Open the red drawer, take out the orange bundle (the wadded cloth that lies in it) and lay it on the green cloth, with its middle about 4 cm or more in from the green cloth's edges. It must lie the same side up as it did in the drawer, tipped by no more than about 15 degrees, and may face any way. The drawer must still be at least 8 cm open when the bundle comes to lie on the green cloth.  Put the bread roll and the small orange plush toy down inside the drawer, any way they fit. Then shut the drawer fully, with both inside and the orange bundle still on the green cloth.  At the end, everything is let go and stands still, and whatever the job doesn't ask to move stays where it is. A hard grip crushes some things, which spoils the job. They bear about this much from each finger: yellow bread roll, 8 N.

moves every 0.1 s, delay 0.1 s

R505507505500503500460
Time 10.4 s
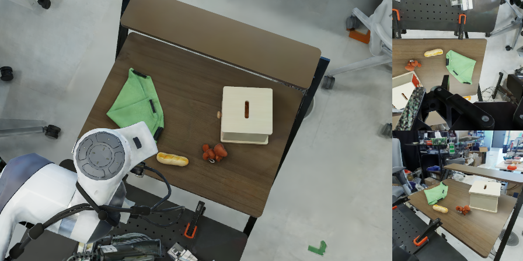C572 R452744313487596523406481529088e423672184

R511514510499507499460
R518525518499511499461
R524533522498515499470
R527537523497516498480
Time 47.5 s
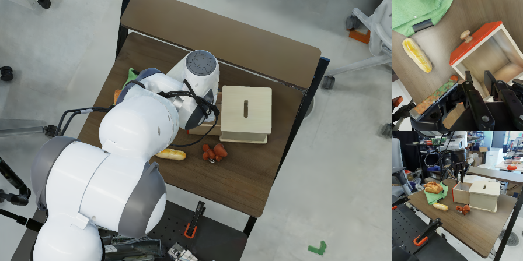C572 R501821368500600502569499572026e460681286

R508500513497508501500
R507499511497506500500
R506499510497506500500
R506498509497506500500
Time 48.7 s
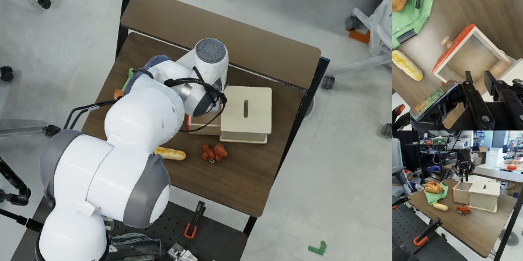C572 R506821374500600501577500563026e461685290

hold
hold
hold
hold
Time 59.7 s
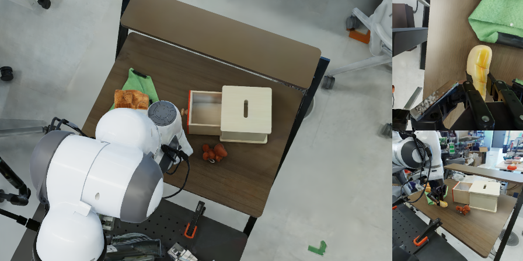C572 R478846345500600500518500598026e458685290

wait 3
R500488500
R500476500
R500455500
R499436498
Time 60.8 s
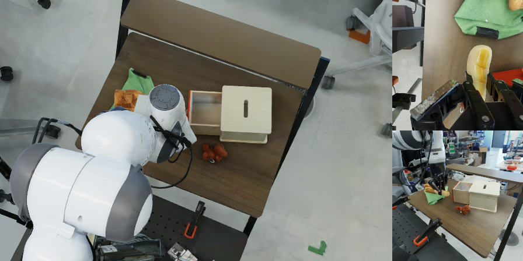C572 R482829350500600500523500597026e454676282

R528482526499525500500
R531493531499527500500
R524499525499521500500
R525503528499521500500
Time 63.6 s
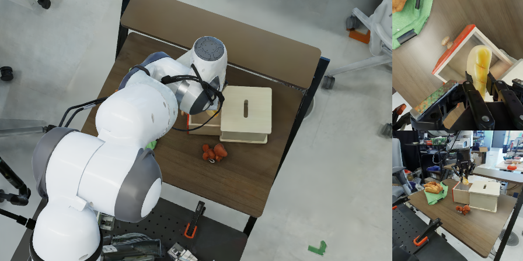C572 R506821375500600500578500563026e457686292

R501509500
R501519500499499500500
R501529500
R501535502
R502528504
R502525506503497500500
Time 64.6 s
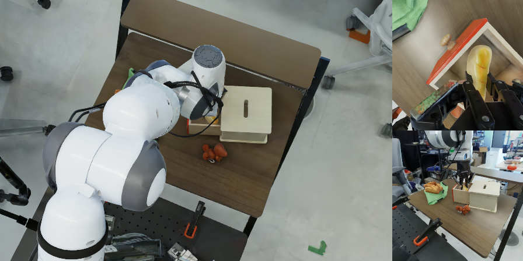C572 R506834373501600496577502564026e458693297

R503507507504478501500
R504507505504475501500
R506507505503473501500
R506508504503473501500
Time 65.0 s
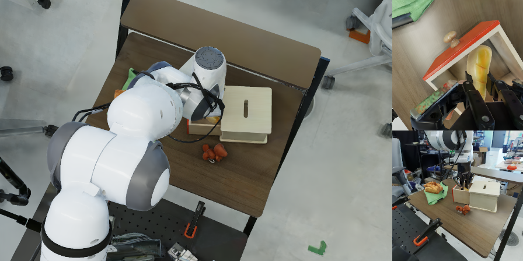C572 R506836373500600497565503576026e460695297

R506508505503473500500
R505508505503472500500
R504509505503478500500
R503510505504484500500
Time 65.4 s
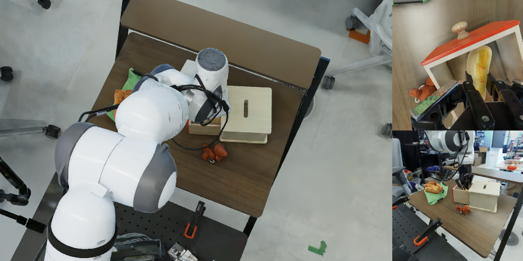C572 R507838373500600496542503591026e463696297

R503509505504489500500
R502507505503492500500
R502504505503494500500
R501502506503496500500
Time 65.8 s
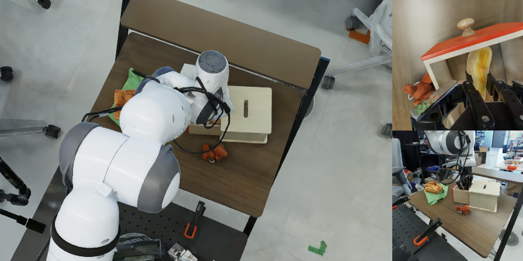C572 R508840373500600496534503594026e464698297

R501501505503496500500
R501501504503497500500
R502501503503497500500
R501501501
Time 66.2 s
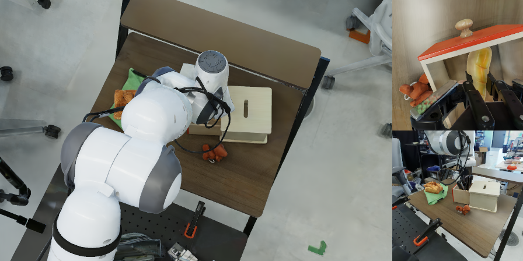C572 R508840374500600498531502595026e465698297

hold
hold
R498500498
R498500498
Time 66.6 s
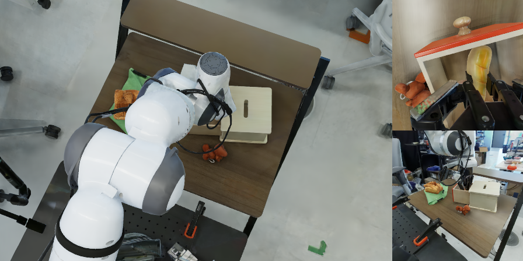C572 R509841375500600500530500595026e466698297

R499499498
R499499498
R500498499
R500498499
R500498499
R500498499
R500498499
R500498499
R500498499
R500498499
R500498499
hold
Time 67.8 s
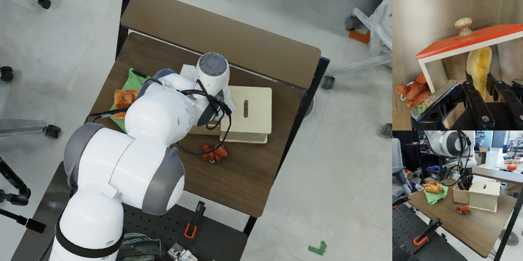C572 R508841375500600500530500595026e466698297

hold
hold
R500500500500500500509
R500500500500500500509
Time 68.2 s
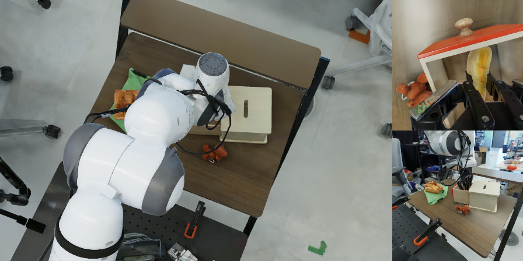C572 R508841374500600500530500595027e466698297

R500500500500500500506
hold
hold
hold
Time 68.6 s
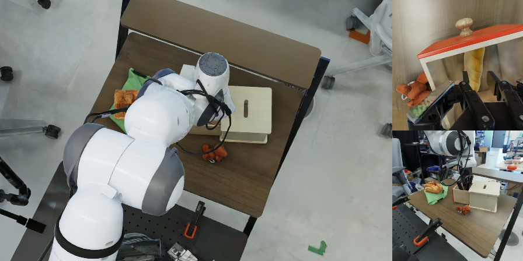C572 R508841374500600500530500595035e466698297

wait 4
R500488500
R500476500
R500454500
R498437498
R498430489499498501533
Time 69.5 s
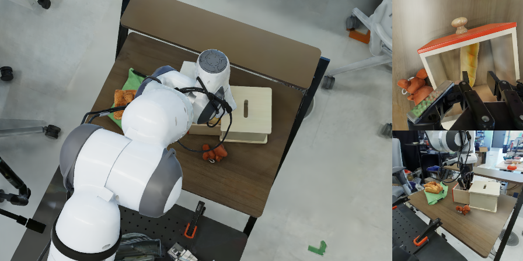C572 R509834376501600501530498595035e465694295

R498430480499496502533
R500449469500489502530
R502467461502482501521
R503485455503478502512
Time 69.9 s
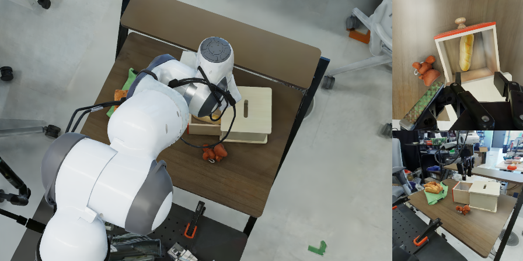C572 R510815373501600503524497597060e462683286

R506495452505476501500
R506499454507475502500
R505499456508474502500
R504500460509474502500
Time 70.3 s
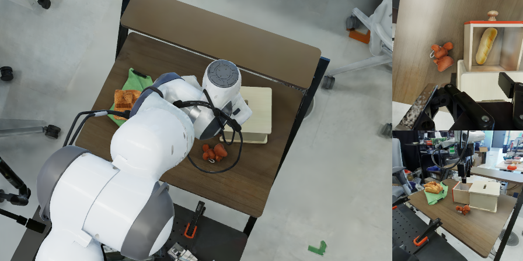C572 R513814359500600506500494600068e464676278

R504501464509474501500
R503508469508476501500
R503515472508478501500
R503524481506485501500
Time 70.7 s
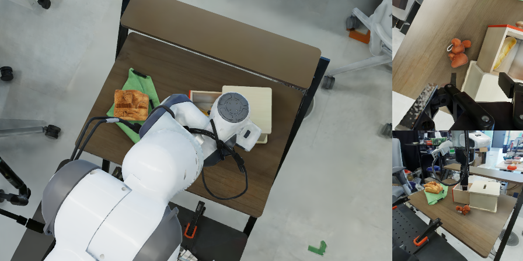C572 R515816346496599512475488596068e467673271

R503528489504491501500
R503529498503496500500
R502528505503498500500
R502525508503499501500
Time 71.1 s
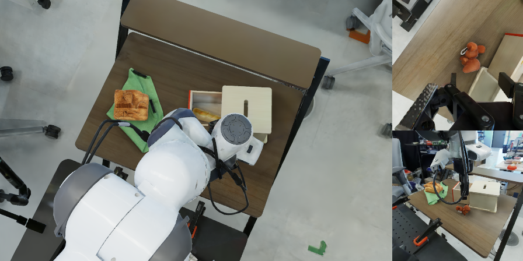C572 R515823339495599513465486593068e471674270

R503519509503500501500
R505515509503501501500
R506513510503501501500
R506513511
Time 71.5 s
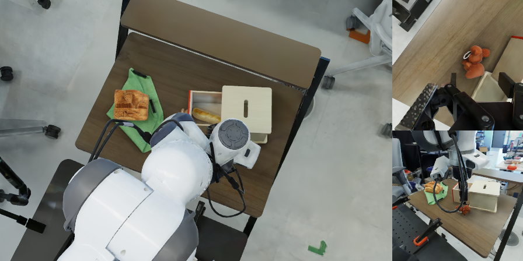C572 R514828339495599513465486593068e473676272

R506513511
R506514512
R506514513
R506511514
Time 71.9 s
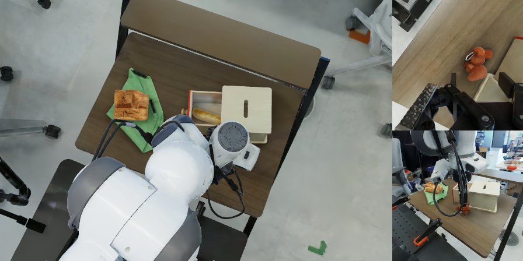C572 R514831338495599513465486593068e474678273

R506509514503500501500
R507506514503500501500
R507505514503501501500
R507504513503501501500
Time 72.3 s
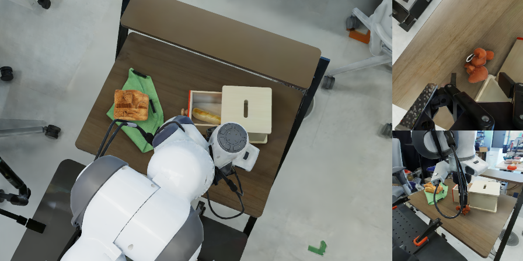C572 R514832338495599513464486592068e475679273

R506504513503501501500
R506504511
R504504508
R502503504
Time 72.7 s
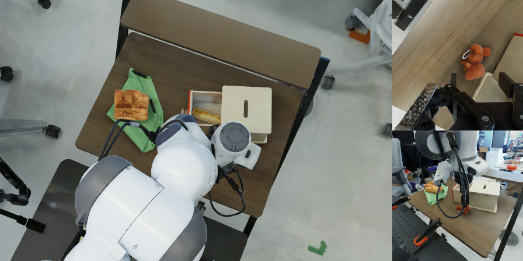C572 R515833340495599515465484592068e477680274

R500501502
hold
R499498499
R499498498
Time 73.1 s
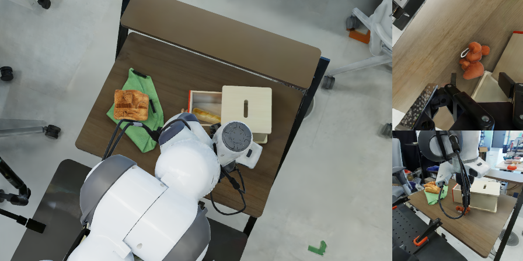C572 R516834342494598516465483592068e478681274

R499498498
R499498498
R499498498
R499498498
R499498498
R499498498
R499498498
R499498498
R499498498
R499498498
R499499499
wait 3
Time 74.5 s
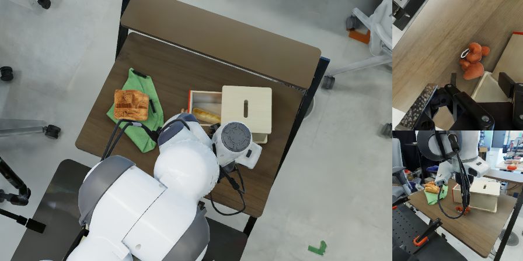C572 R515833341494599516465483592068e478681274

hold
R501511502503499501500
R502521504506499503500
R501531507506499503500
R502537507504499503500
R502537509503499502500
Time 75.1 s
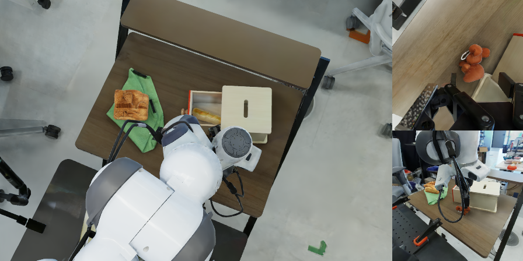C572 R515837341493598519465480591068e481683273

R502533514503500502500
R502527515503500501500
R504520514503500501500
R504517512
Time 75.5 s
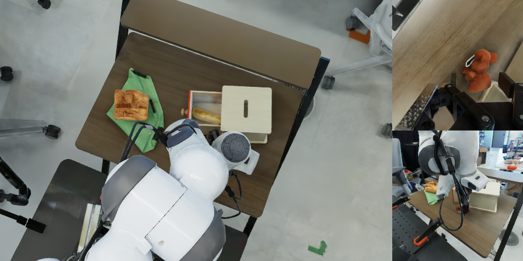C572 R514844342492598520464479591068e485688276

R504516511
R503516510
R503517510
R503518510
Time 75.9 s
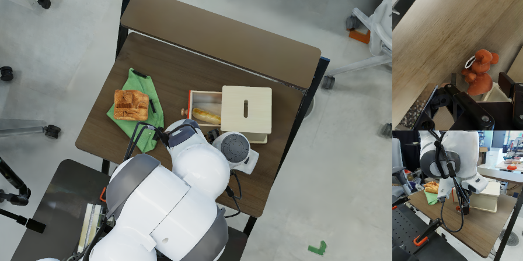C572 R514846343493598521464478591068e486691277

R503517510
R503514510
R503511509
R502509509
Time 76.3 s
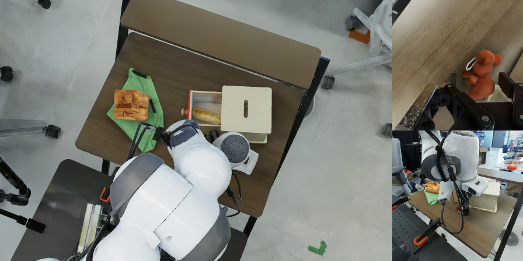C572 R514849343492598521464478591068e487693278

R502508508
R502508508
R502508506
R502506504
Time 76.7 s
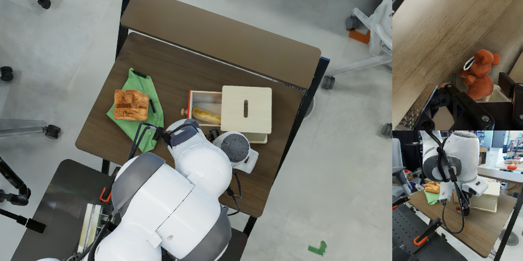C572 R514850345492597521464477590068e488694278

R502504501
hold
hold
R499498500
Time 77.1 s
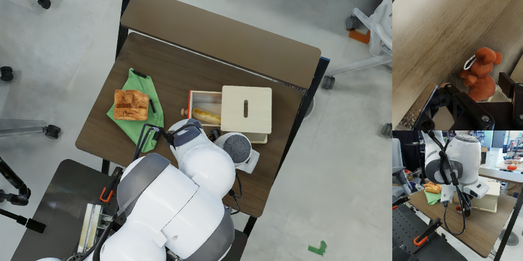C572 R515851345492597522465476590068e489696278

R499498500
R499498499
R499498499
R500498499
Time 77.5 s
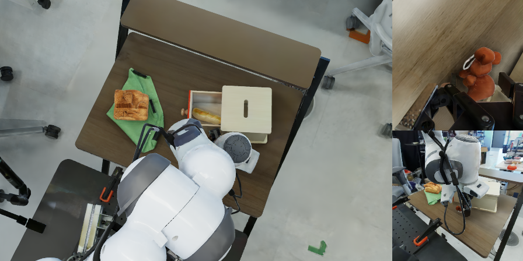C572 R515851346491597523464476590068e489696278

R500498499
R500498499
R499498499
R500498499
R500498499
R500498499
R499498498
R499499498
R498499498
R498500498
R498500498
R499500498
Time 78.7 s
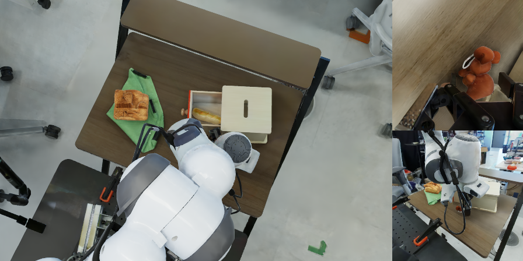C572 R515851346492597523464476590068e489695278

R499500499499500500472
R500500499499500500472
R500500500499500500476
R501500499499500500485
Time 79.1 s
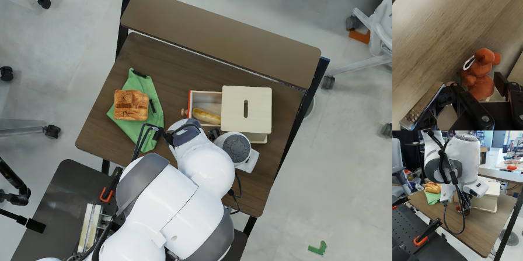C572 R515851345492597522464476590050e489695278

R501500499499501501495
hold
hold
hold
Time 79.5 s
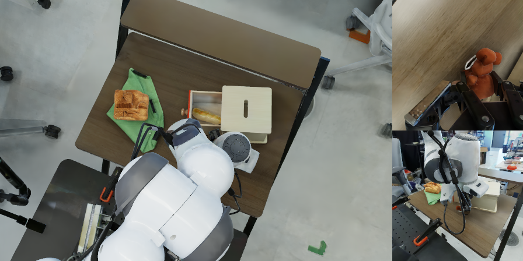C572 R515851345492597522464477590042e489695278

hold
hold
hold
hold
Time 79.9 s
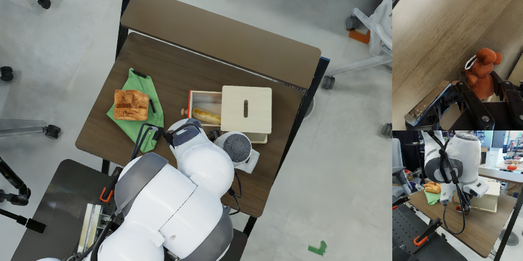C572 R515851345491597521465477591042e489695278

R502490499
R503479497
R503459496
R502443494
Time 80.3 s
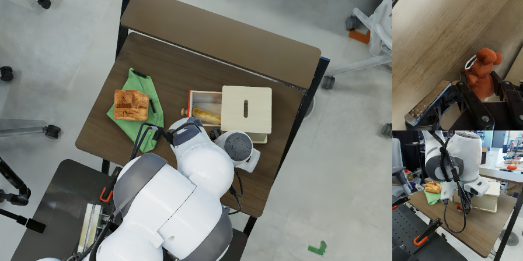C572 R516848345491597521465477591042e487693277

R499430492
R498423491
R495429499499503499500
R492438507497505499500
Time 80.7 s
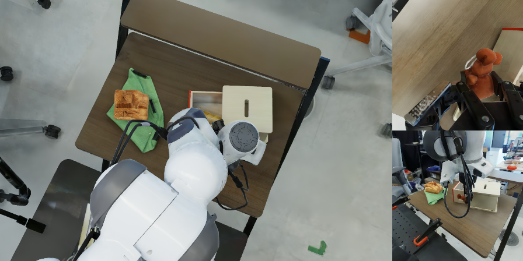C572 R517830346491597522465477591042e480682272

R488460520494511498500
R486479531491515498500
R486495540490518498500
R489505545490518498500
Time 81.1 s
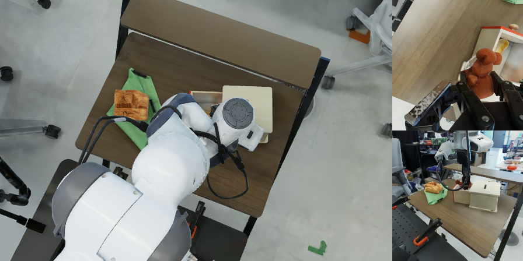C572 R514816352494599516475483595042e470674271

R496509539492514498500
R500513536493512498500
R503515532493511499500
R504516529494510499500
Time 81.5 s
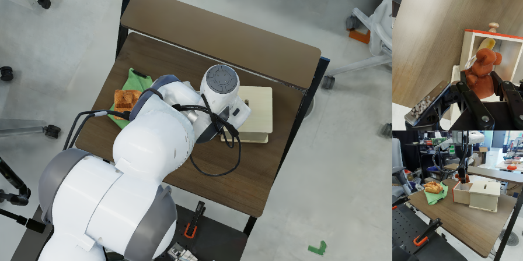C572 R509815362498600508490492599041e464676278

R503515527495508499500
R502514524496506499500
R502513518497503499500
R502513515498502499500
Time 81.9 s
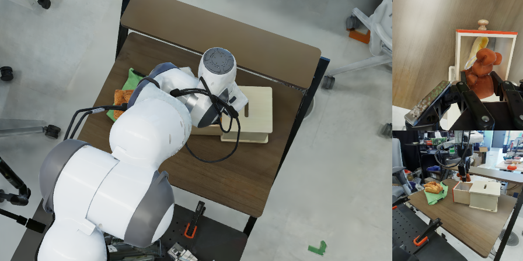C572 R509815368499600503499497600041e463680283

R502512514498502500500
R501512514498503500500
R500512515498503500500
R500512516498503500500
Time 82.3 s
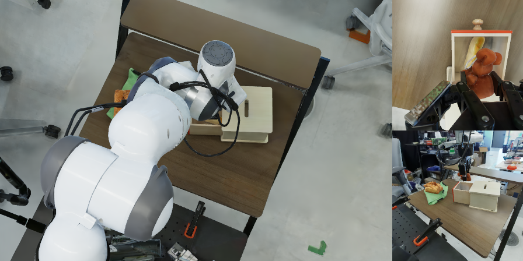C572 R509816371499600501503499600041e462682286

R500513513
R501513510
R501513507
R502512506
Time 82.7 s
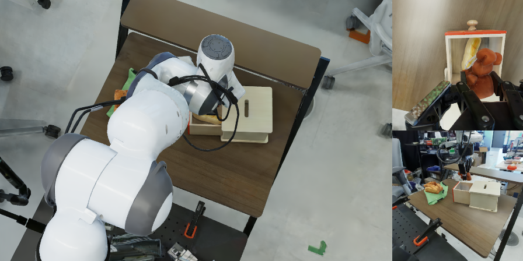C572 R509816373499600500505500600041e462683287

R501511505
R501510505
R500507504
R500504503
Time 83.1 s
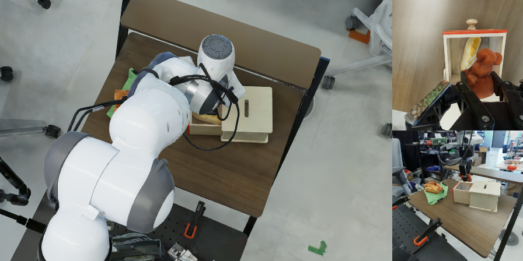C572 R509818374500600499505501600041e463685289

hold
hold
R499498500
R499498499
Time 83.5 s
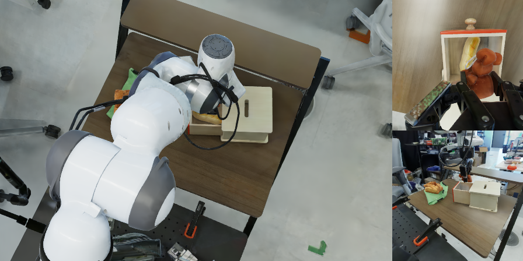C572 R509819374500600499505501600041e463686289

R499499499
R499499499
R499499499
R499499499
R499499499
R499499499
R499499499
R499499499
R499499499
R499499499
R499499499
R499499499
R499499499
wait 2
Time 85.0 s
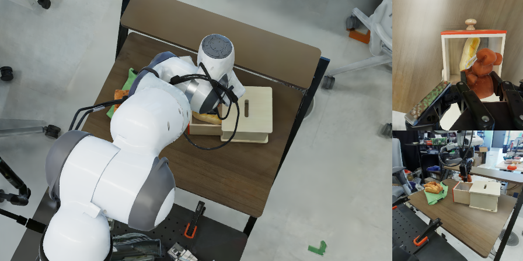C572 R509819374500600499504501600041e463686289

hold
hold
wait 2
R501510500
R502520499500499499500
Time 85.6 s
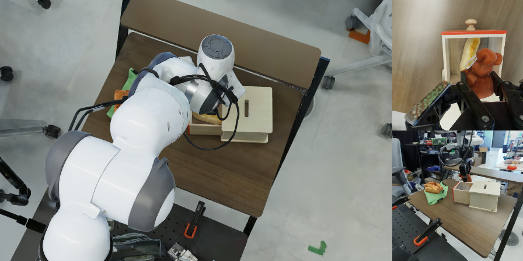C572 R509819374500600499505501600041e463686289

R502530499
R502538501
R502543502
R503544504
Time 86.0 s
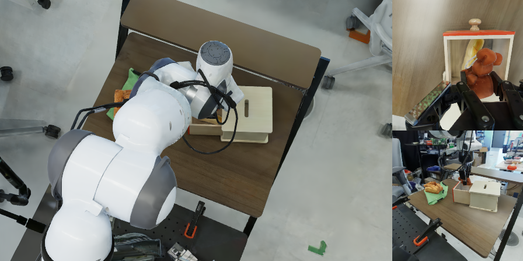C572 R509825373500600500504500600041e463688291

R503540505
R504534507
R505528509
R505524510
